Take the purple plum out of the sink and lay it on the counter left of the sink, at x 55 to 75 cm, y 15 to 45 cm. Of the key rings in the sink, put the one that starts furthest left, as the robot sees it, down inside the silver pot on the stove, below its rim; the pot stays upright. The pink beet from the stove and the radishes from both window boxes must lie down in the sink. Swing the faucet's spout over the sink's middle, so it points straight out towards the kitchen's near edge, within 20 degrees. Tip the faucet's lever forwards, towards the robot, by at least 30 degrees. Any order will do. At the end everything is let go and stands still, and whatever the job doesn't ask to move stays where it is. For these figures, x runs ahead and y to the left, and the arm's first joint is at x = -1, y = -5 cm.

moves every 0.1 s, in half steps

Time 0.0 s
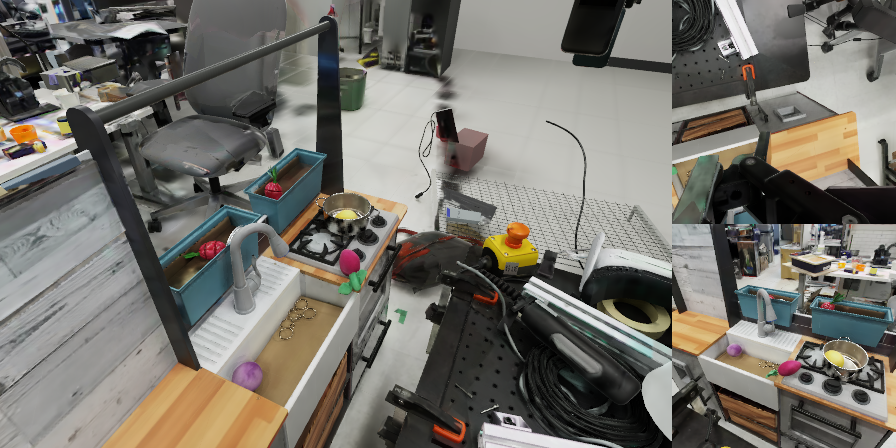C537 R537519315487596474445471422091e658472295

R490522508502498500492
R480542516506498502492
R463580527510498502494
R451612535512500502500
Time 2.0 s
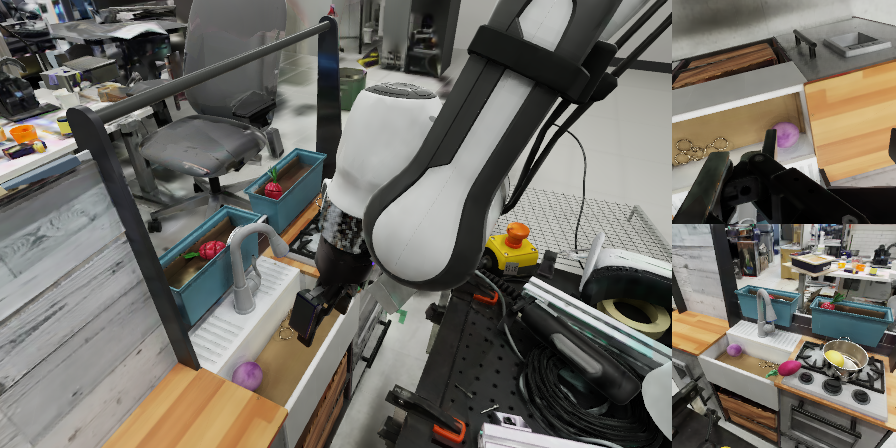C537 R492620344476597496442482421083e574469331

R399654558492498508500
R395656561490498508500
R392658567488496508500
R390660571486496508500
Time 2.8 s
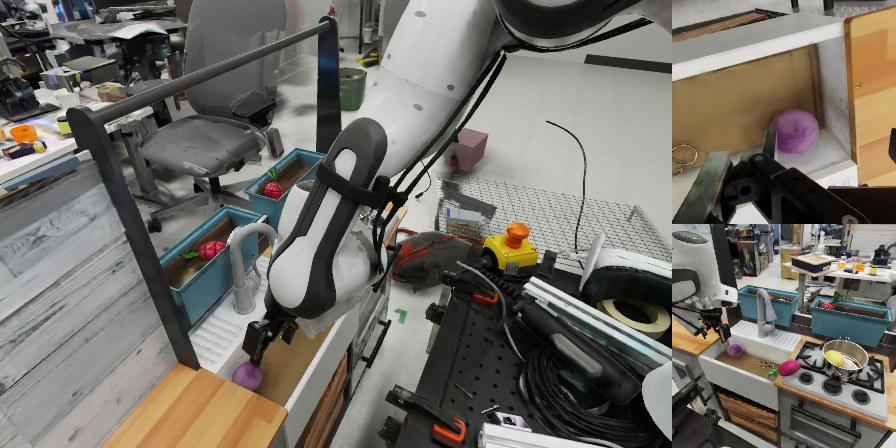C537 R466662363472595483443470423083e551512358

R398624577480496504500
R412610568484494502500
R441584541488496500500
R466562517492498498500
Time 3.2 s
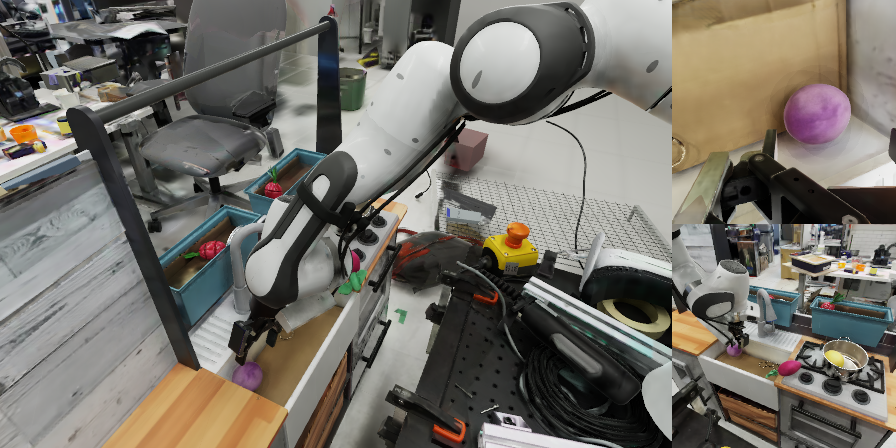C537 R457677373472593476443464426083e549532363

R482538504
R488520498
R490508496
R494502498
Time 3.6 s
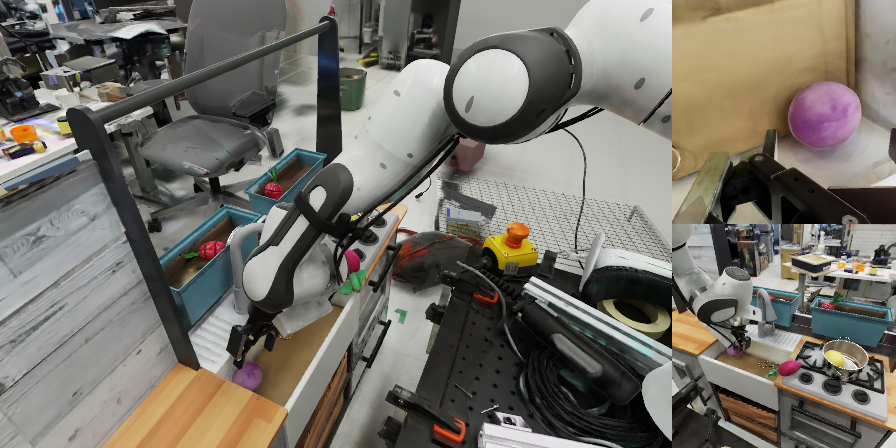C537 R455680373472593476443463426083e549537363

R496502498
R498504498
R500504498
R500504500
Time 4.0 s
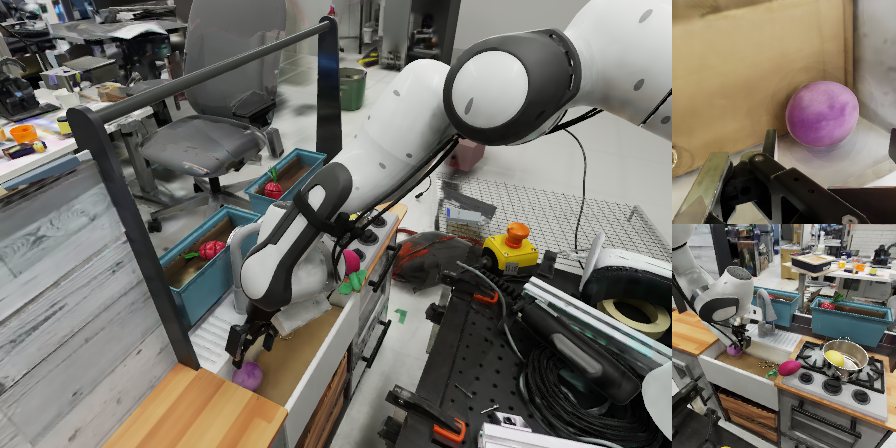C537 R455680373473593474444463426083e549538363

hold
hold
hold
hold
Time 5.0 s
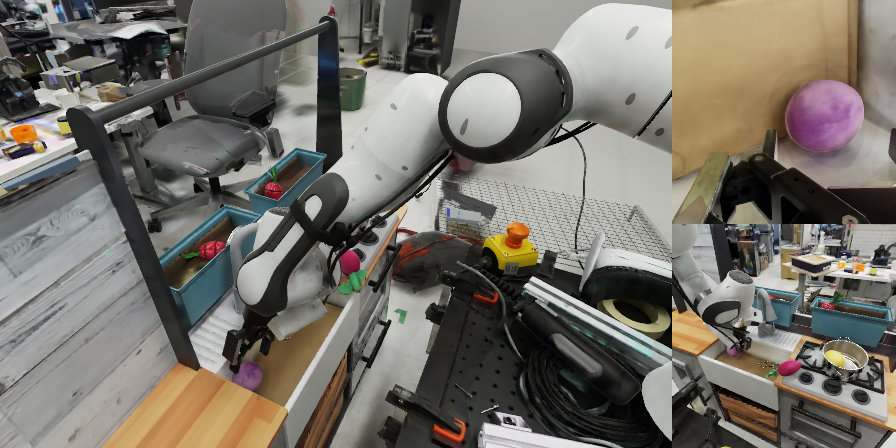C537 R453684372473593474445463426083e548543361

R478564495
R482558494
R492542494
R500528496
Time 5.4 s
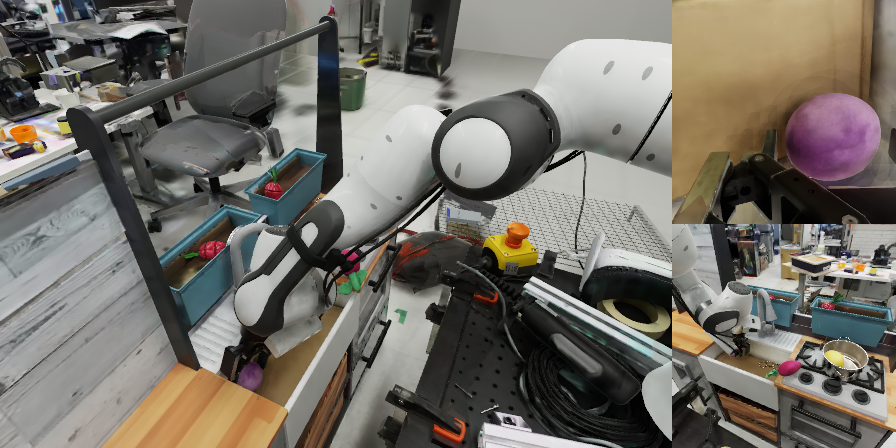C537 R451692370473593474445463425083e547552358

R502514500
R500506504
R498502504
R498502504
R498502504
R498502504
R498502504
R500502504
hold
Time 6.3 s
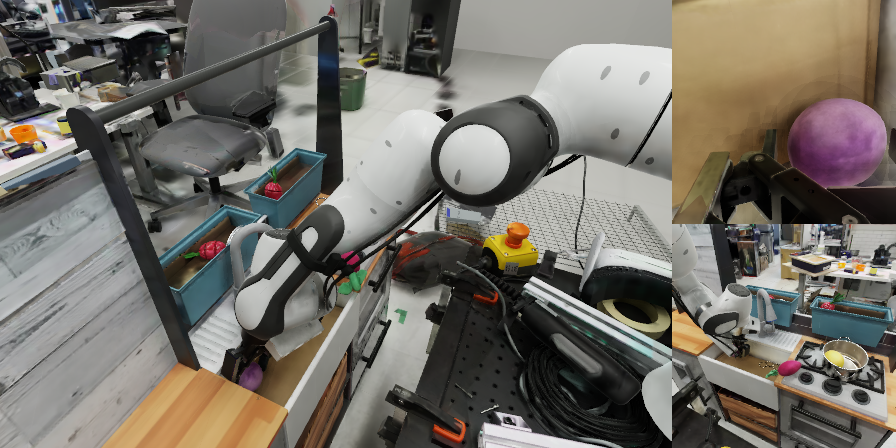C537 R451693369473593474445463425083e547553357

hold
hold
hold
hold
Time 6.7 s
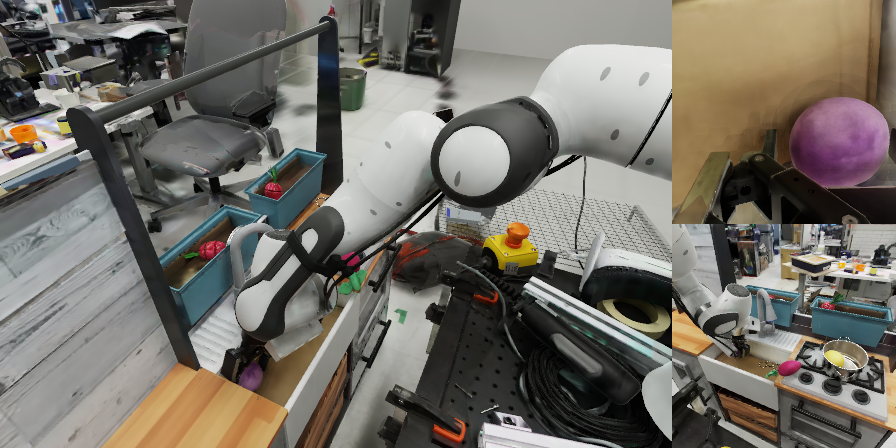C537 R451694370473593475444464425083e547553357

hold
hold
R500498500498500498460
R500498500498500498460
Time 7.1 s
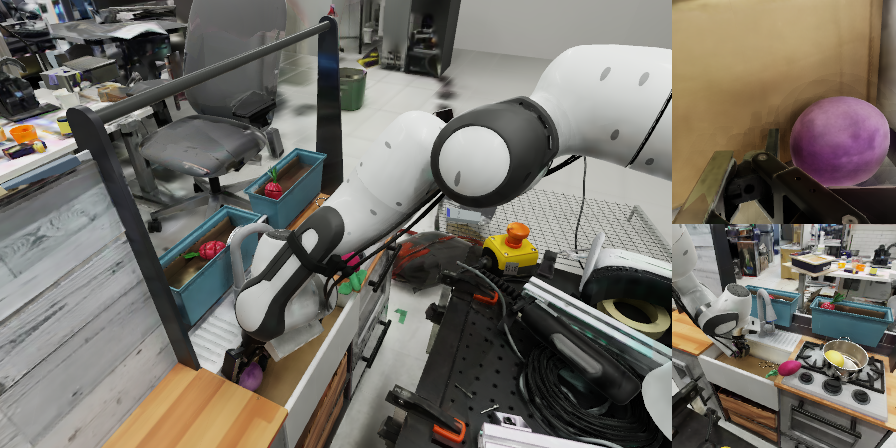C537 R451694370473593475444464426075e547553357

R500498500498500500460
R500498498498498500460
R502498498498498498460
R502498498498498498460
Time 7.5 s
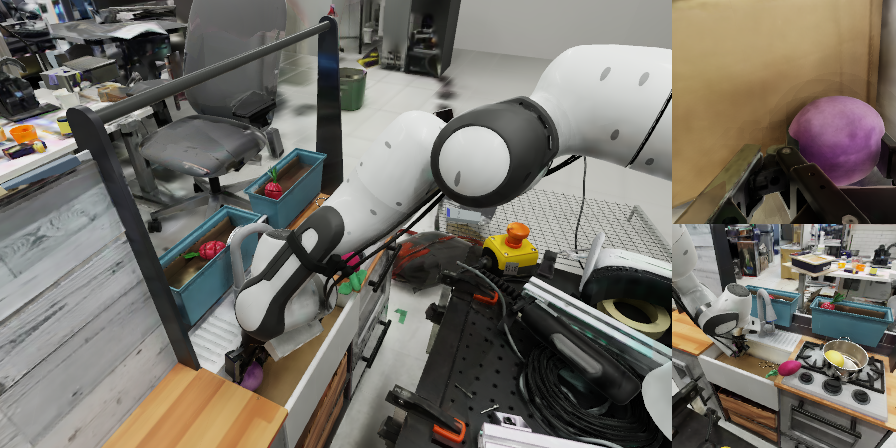C537 R451693370473593475444464426055e547553357

R516476498498498498460
R528452495496496500460
R544428495498496500490
R554408493500498502490
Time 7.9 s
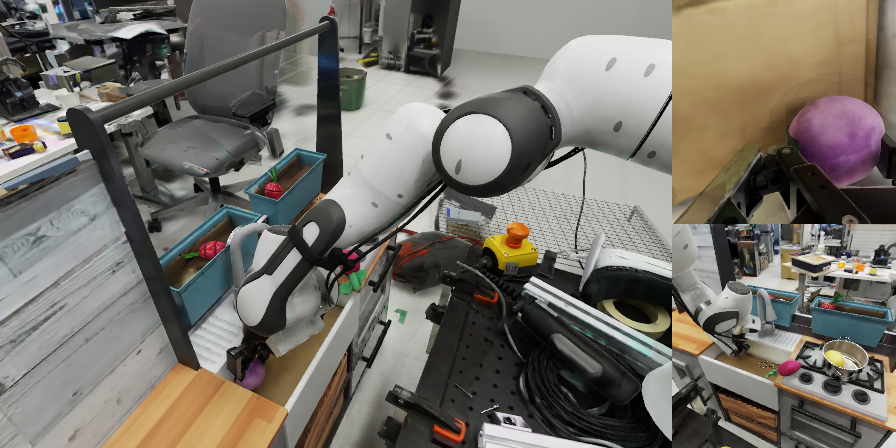C537 R452692371473593475444464426055e547551358

R570382482506502504490
R585364470512504506490
R593354448520506506490
R596350430524506505490
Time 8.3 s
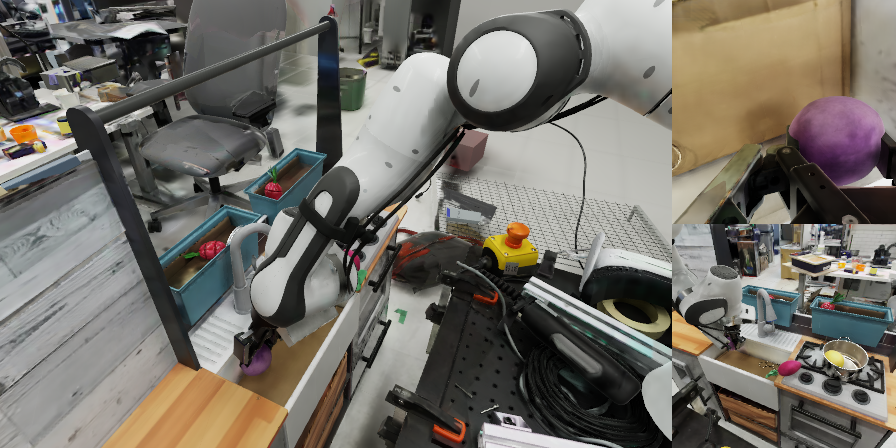C537 R458676370468593483443467425055e548531361

R564366402522506501490
R531386383516504500490
R483424370512504494490
R445456367508504490490
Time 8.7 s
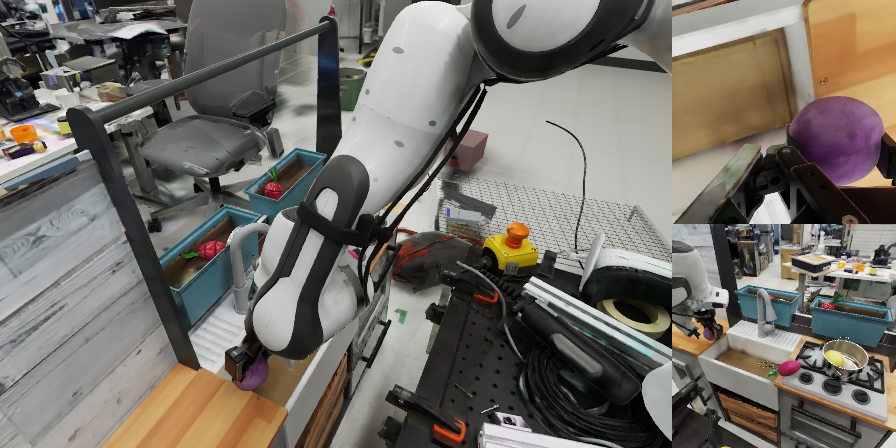C537 R458663352468594490443472423055e544516349

R421480382500500486490
R407494394494498482490
R418512430490498484490
R435532460488498488490
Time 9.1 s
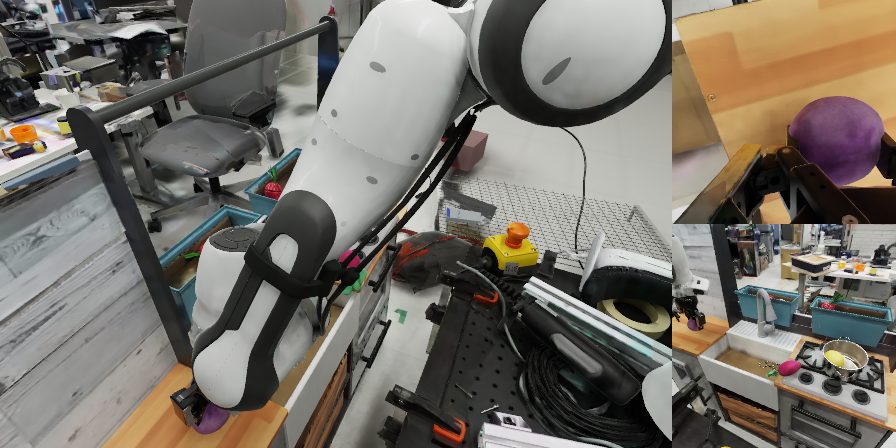C537 R447661335475596488443475422055e538515332

R472546487490500494490
R502552502494500496490
R510540506
R508524502
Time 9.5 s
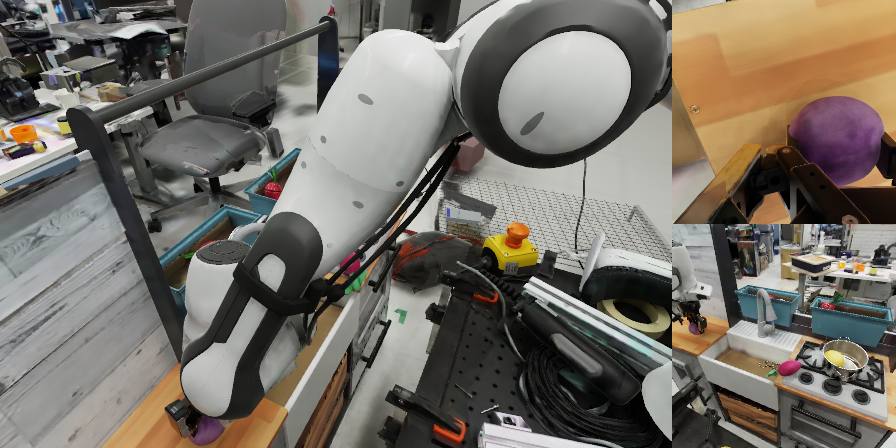C537 R445667333479597485442475422055e536522332

R500506500
hold
hold
hold
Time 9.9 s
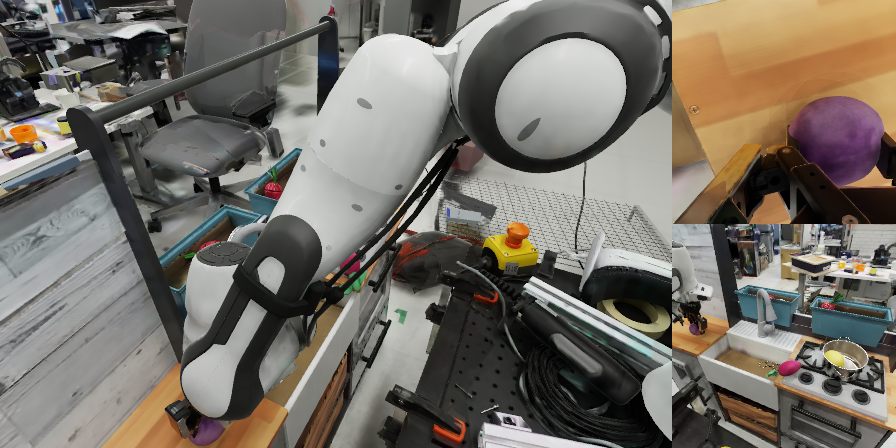C537 R444668333479597485442475423055e536523332

hold
hold
hold
hold
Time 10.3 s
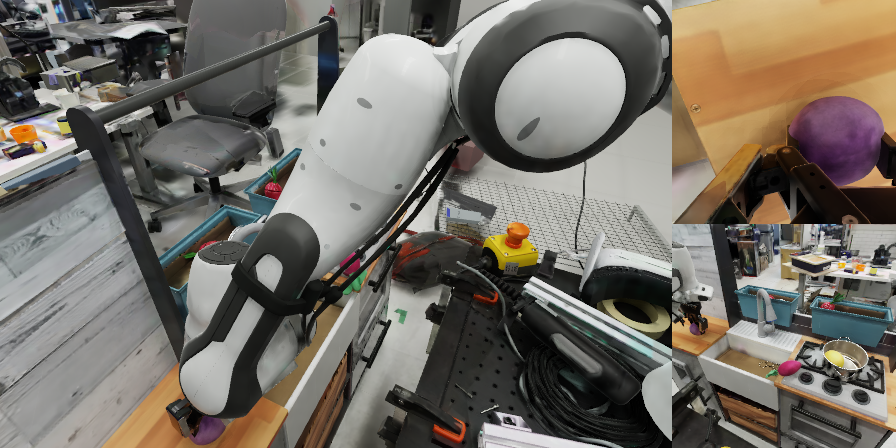C537 R444668334478596485442475422055e536523332

R500500496
R502500496
hold
hold
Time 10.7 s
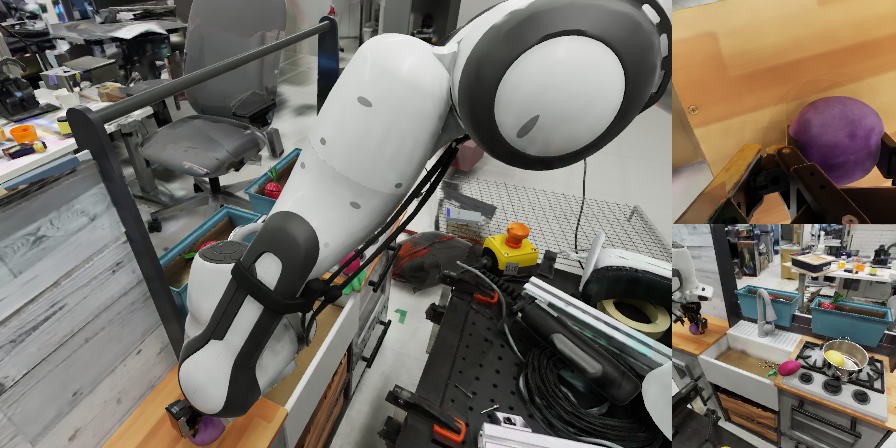C537 R444668333478596484443474422055e536523332

hold
hold
R502500500500500500526
R502500500500500500526
R502500500500500500526
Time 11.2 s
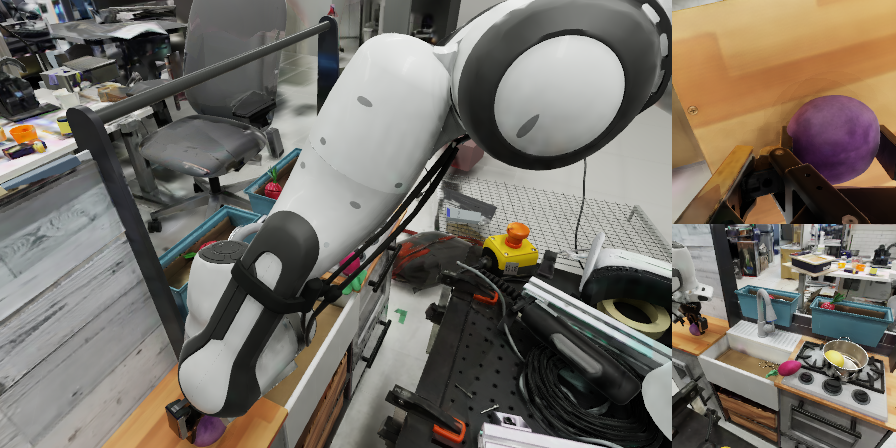C537 R444668333478596484443474422067e536523332

R502498500500500500518
R518476504502500498509
R534454505504498498500
R541420527512496500500
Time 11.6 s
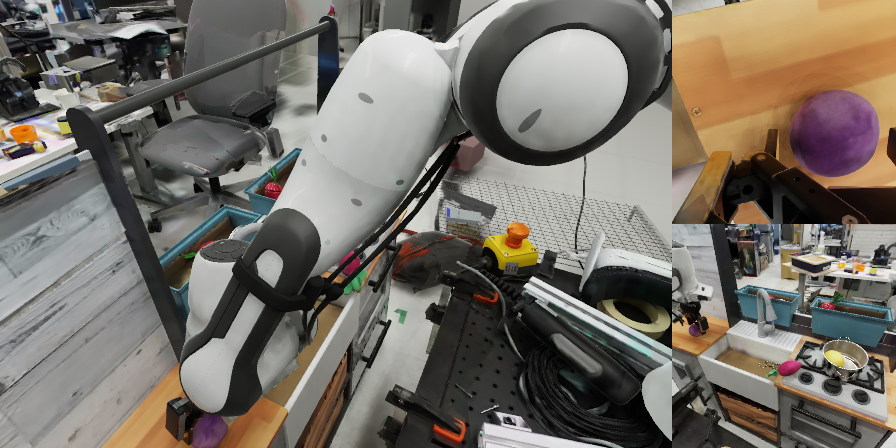C537 R445667333479596484443474422081e536522332

R541390549518496502500
R538370585528494503500
R537362609538492505500
R535364625544490505500
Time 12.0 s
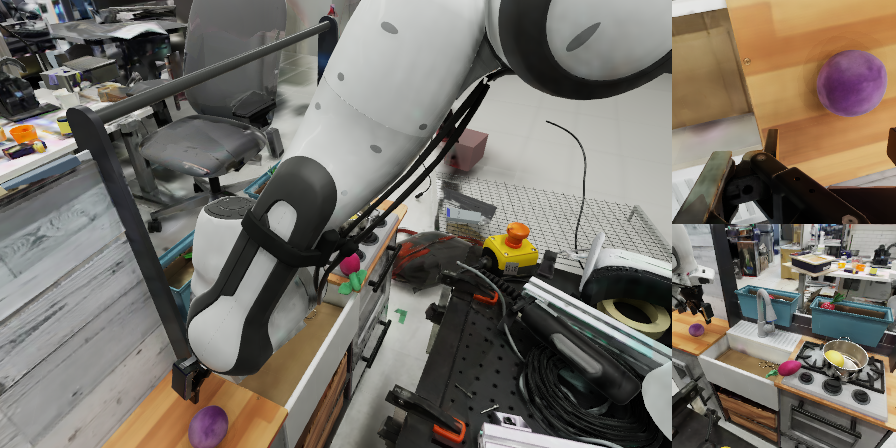C537 R448651346477597494445482418081e540508331

R531368627548488505500
R515376632550488505500
R499380636550488507500
R481392640552490505500
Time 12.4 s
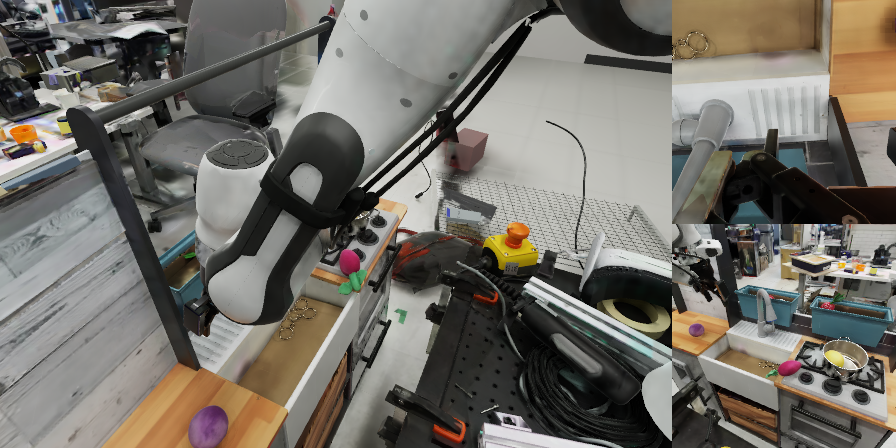C537 R449634367475596515452501412081e543498325

R470402647554492505500
R452412645554498505500
R430418644554502507500
R411454630550508511500
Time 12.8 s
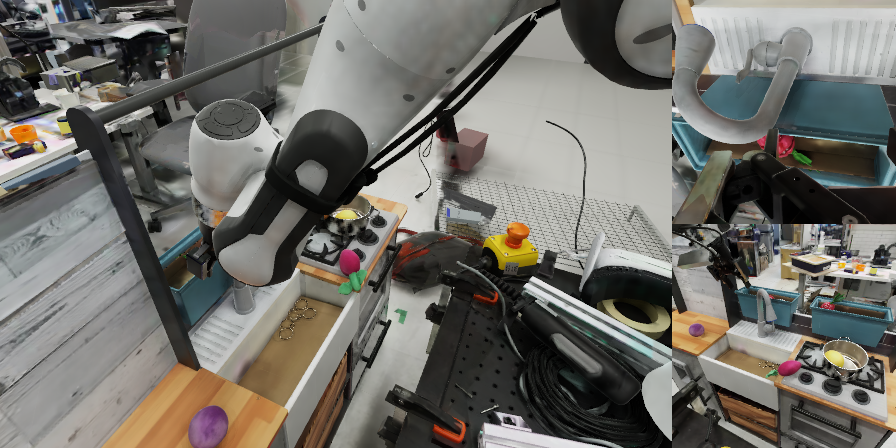C537 R445621390474589538452522415081e542500319

R403488616546512515500
R406530596538514515500
R410554580532514517500
R435558550522508511500
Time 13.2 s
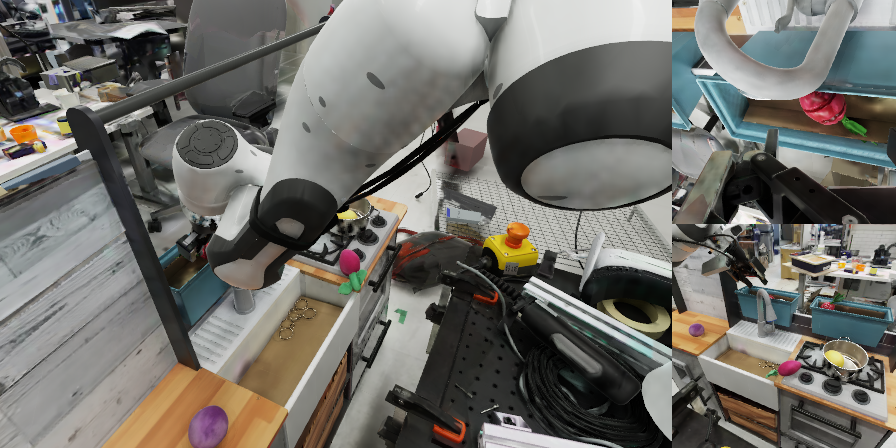C537 R438624405474581553444532424081e536514316

R457550525512502508500
R466524509508500508500
R468498503504498508500
R466482501504498510500
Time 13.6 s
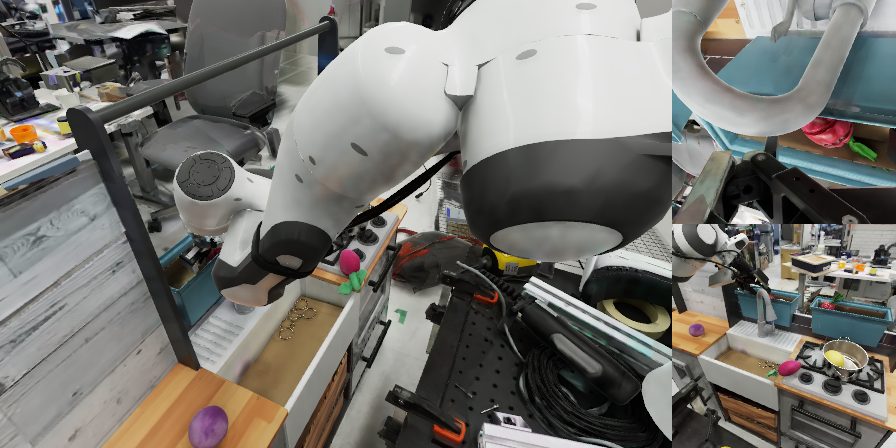C537 R437631407475579555443535425081e534522317

R468480501504498508500
R472482499504498508500
R474486497504498508500
R478488499502498506500
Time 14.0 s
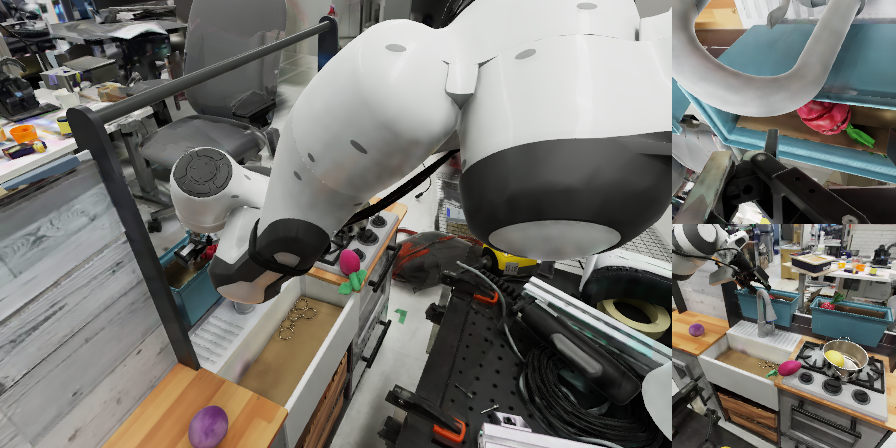C537 R434629407473579556443534425081e534522317

R486494498
R492498500
hold
hold
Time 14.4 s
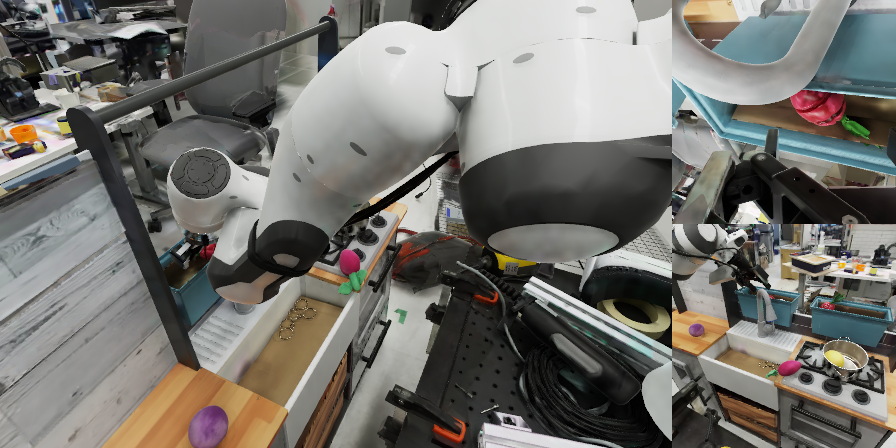C537 R433629407472578556443533425081e534523317

hold
hold
hold
hold
R490522512500500500494
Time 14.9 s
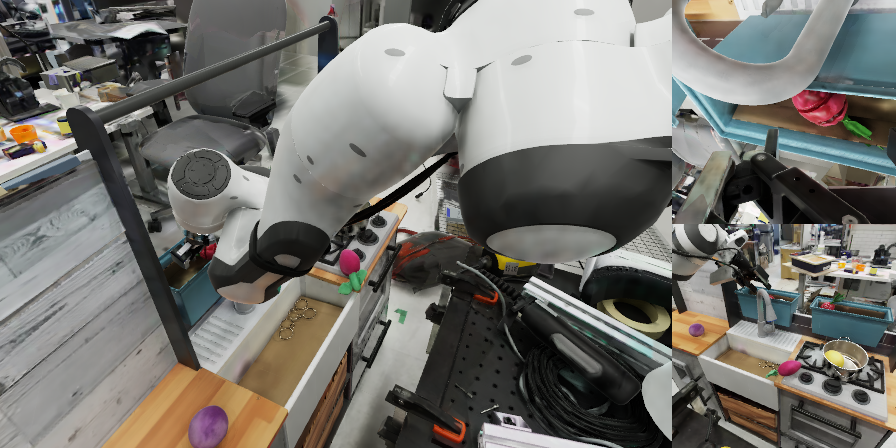C537 R433629407472578556443534425081e534523317

R479544523498498498494
R481560530494502492500
R485570532492504488500
R499556526492508486500
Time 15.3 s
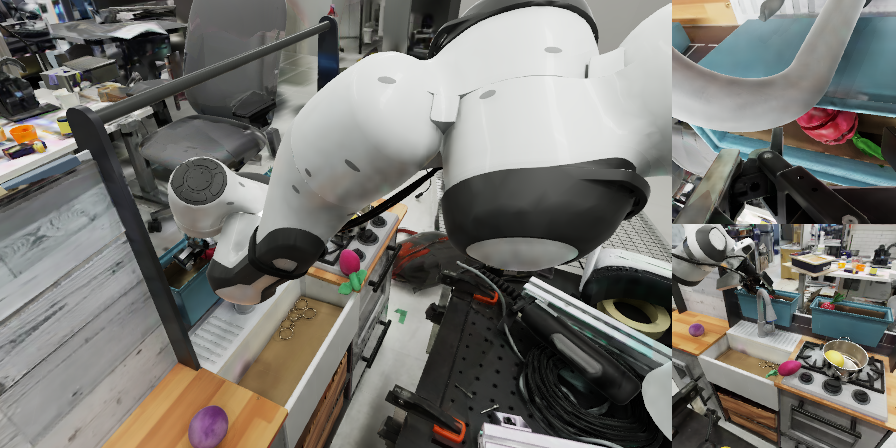C537 R432636412475579556443534426074e533530323

R508538516492508486500
R506522502494506488500
R502510492494504492500
R500506488496502494500
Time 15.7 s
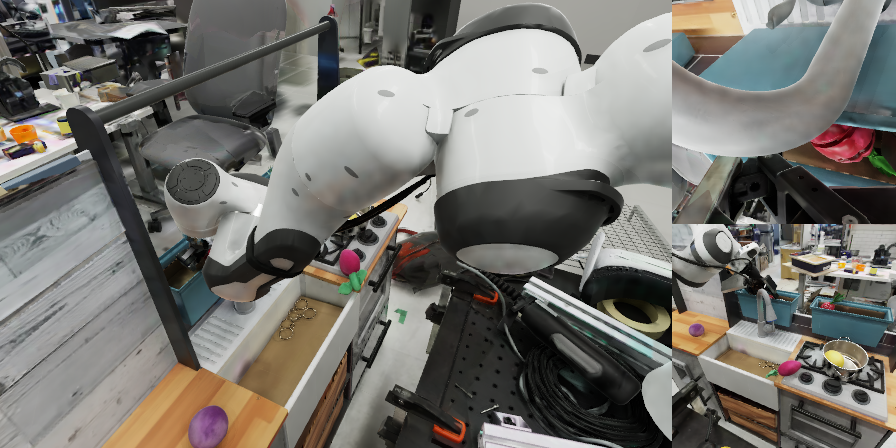C537 R432638415479580556442535427074e533533326

R502508488496502494500
R504510488496502494500
R506510490496502494500
R504506490
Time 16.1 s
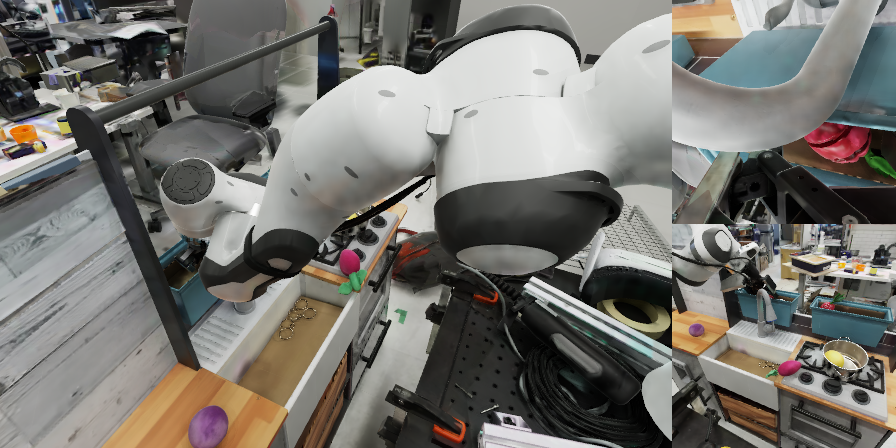C537 R432639414480581555442536427074e533534326

R502506492
R502506494
R504506496
R504506496
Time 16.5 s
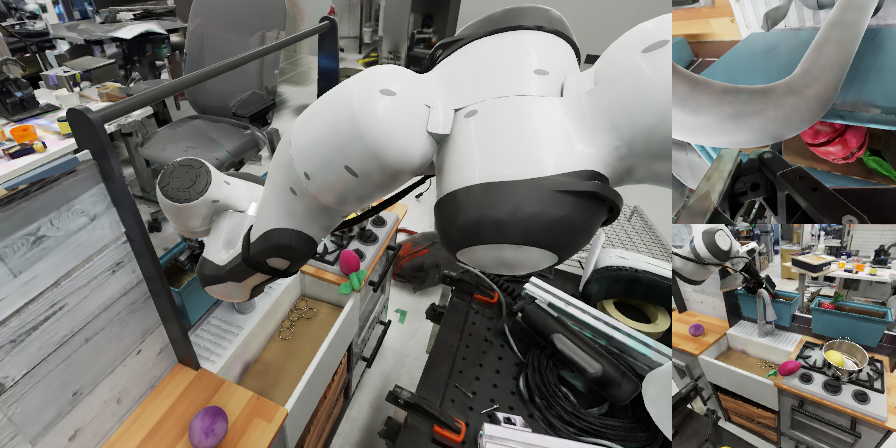C537 R432639414481581555442536427074e533534326

R504506496
R504506496
R504506496
R504506496
R504506496
R504506496
R504506496
R504506496498500500460
R504506496498500500460
R506506498498500500460
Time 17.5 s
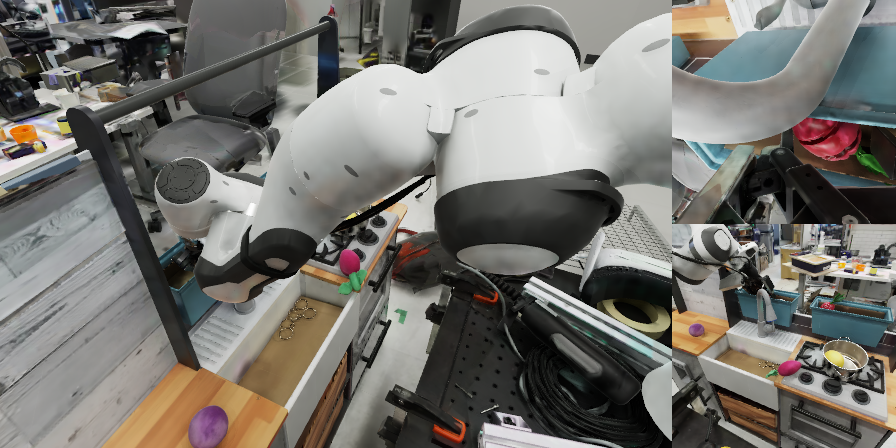C537 R431639412481582554442535426056e533534326

R510506504498500498460
R512504508500500498460
R514504510500500498460
R522484501504500502460
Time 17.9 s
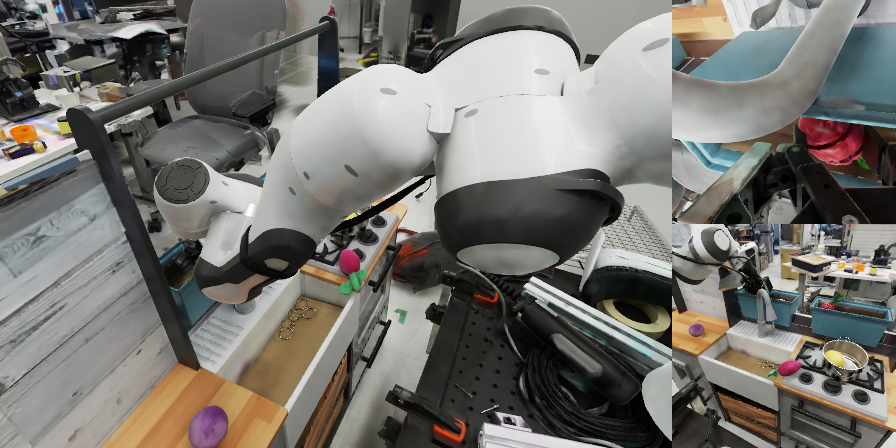C537 R431639412480582554442535426044e533534326

R530466495506498508460
R528446485508492510490
R523426477510488512490
R519400458508484510490
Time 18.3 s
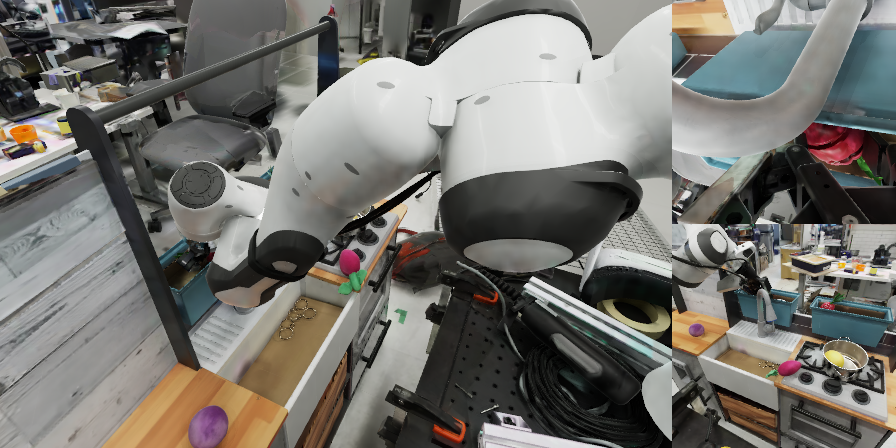C537 R432637410475580555444534425044e534529322

R517380440504482506490
R530378421500484500490
R544384409496484496490
R568424404490484492490
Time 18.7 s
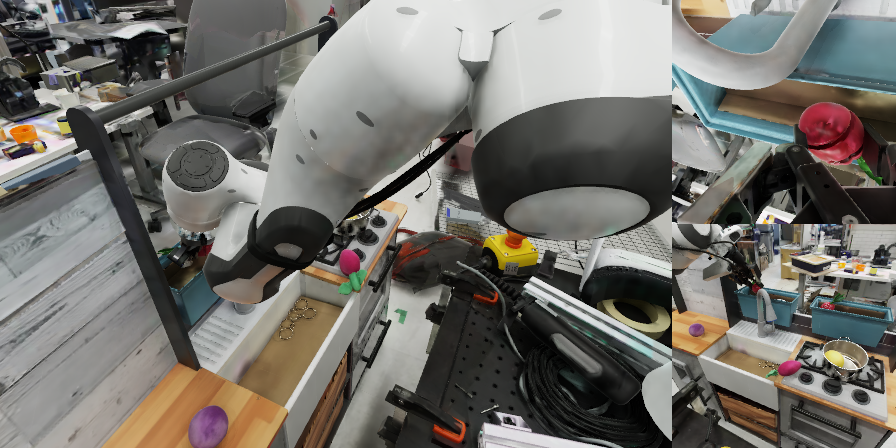C537 R433625400471580552450534420044e535517316

R586462406486484490490
R600522414484486488490
R604566425484486486490
R599600440484488486490
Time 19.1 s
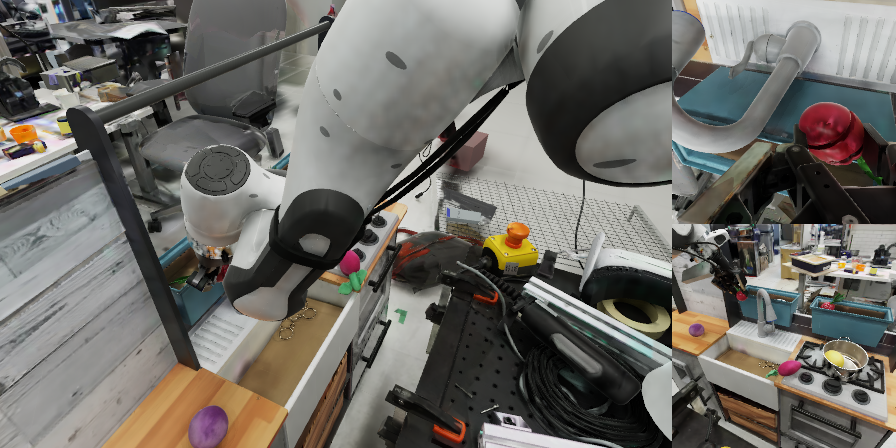C537 R445632386475587543458530414044e538508314

R587618454484488486490
R573626472486490486490
R564634486486490488490
R560644497488492488490
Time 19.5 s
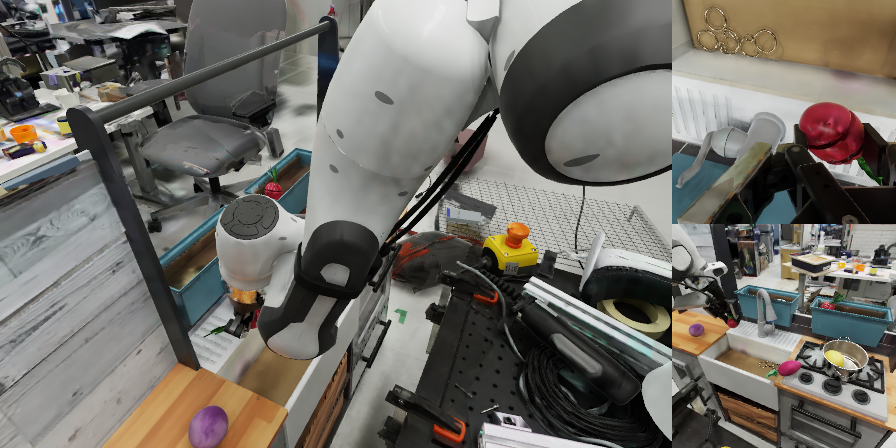C537 R459655377484594532465525410044e537513320

R558650501488492488490
R548652507490494490490
R540652511490494492490
R522634517494498496490
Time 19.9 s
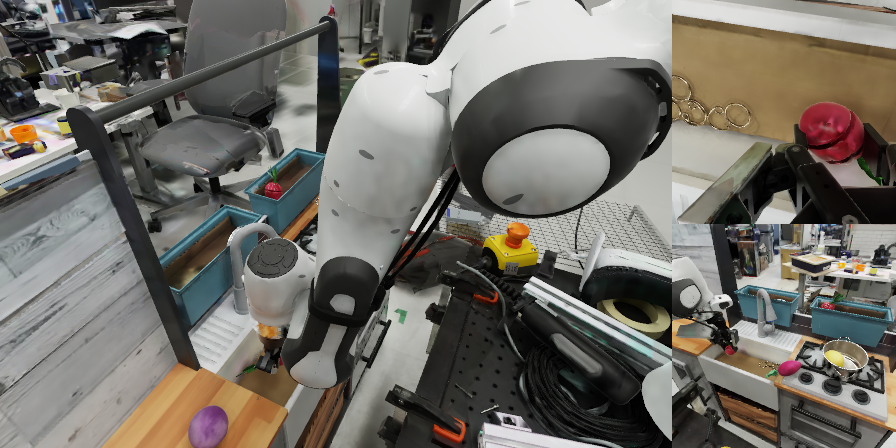C537 R470676374492597523469520407044e535524327

R509618522
R503582524
R502552520508498502490
R496522520508498504490
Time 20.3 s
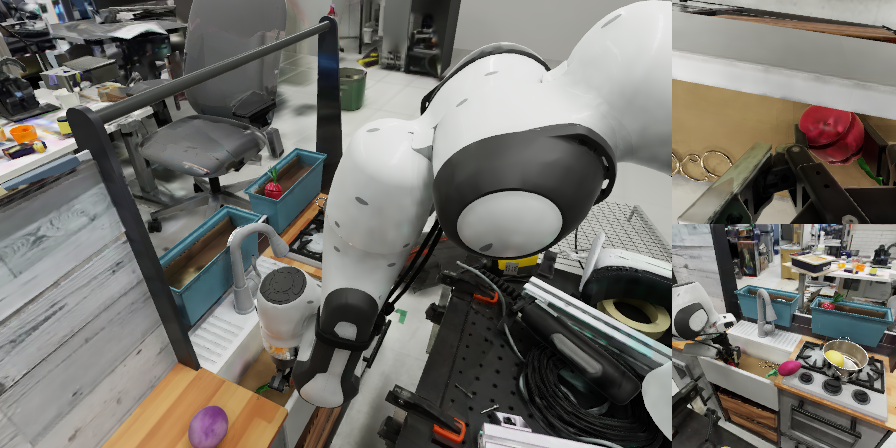C537 R474692373495598520469518407044e534537331

R491502522508498504490
R491500522508500504490
R493500522508500504490
R495500522508500504490
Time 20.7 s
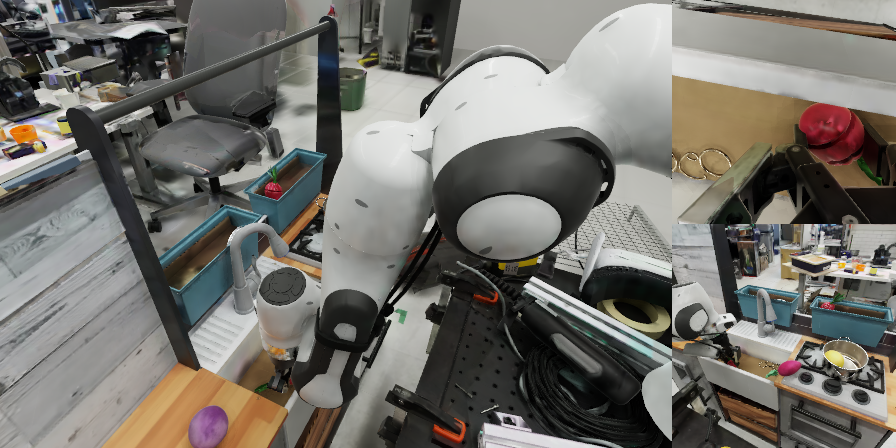C537 R474693373494598520469518407044e534538331

R495500522508500504490
R496500520508500504490
R496498516506500502490
R498498510
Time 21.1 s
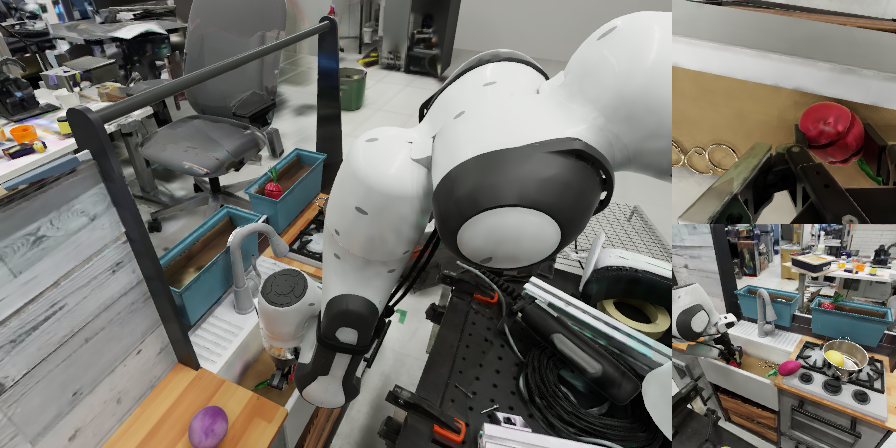C537 R473693375493597523470520407044e534539330

R498498504
hold
hold
hold
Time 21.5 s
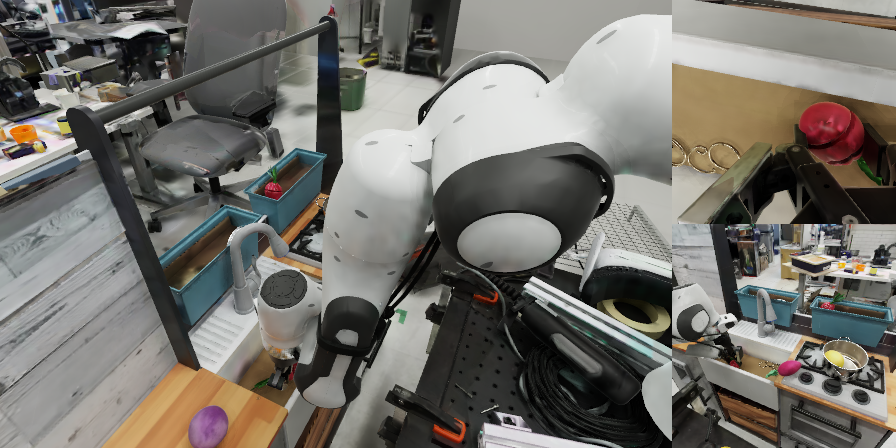C537 R473693376493597524469521407044e534539329

hold
R500496500500500500522
R500496500500500500522
R500496500500500500522
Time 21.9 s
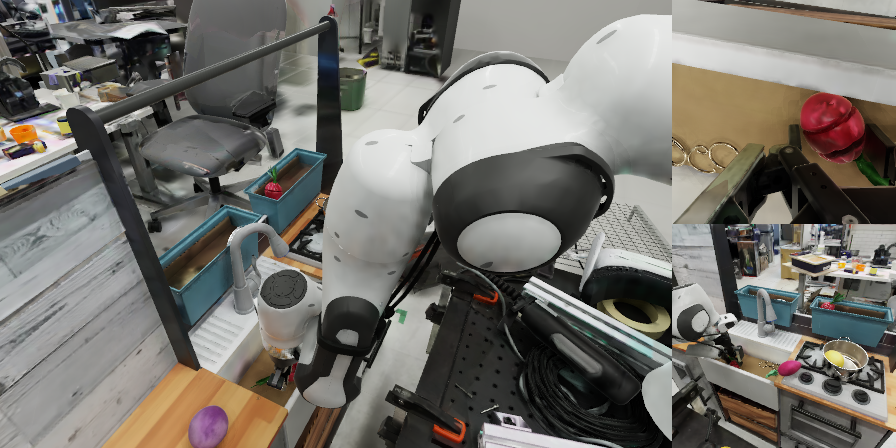C537 R473693376493597524469521407052e534539329

R502496500500500500514
R512470490500502500505
R522444481
R515426478496506504500
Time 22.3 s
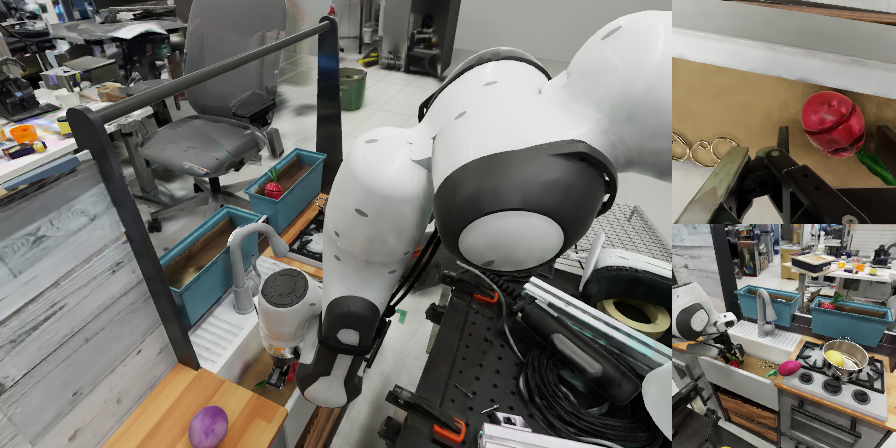C537 R472691376491597524469521407067e534537329

R507412478492510506500
R480432512494512518500
R457458545495514530500
R460488585495518542500
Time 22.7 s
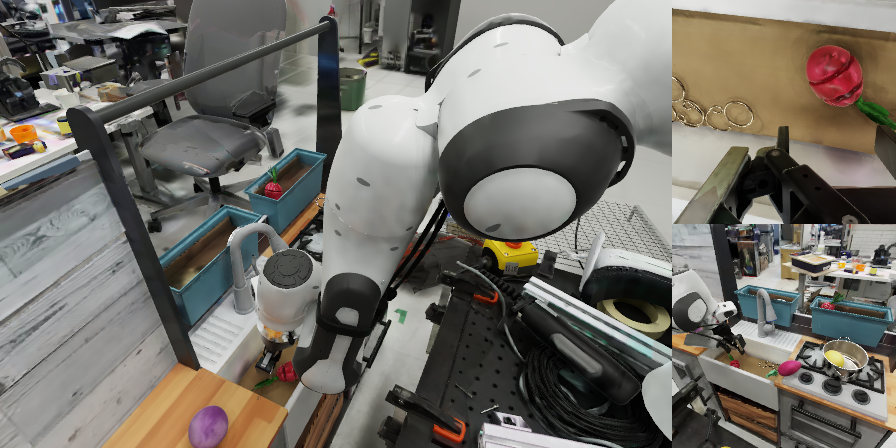C537 R467681379482595525463517409067e535532332

R469512615493522550500
R483528622491524546500
R493536620491520542500
R500536584493514526500
